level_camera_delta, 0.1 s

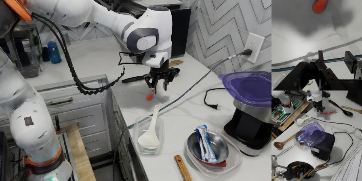R 97 472 671, 8 99 11, 95 -11 29, 43. Camera 592, -1 58 81, 100 2 0

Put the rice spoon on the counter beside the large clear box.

R484486459506528506501
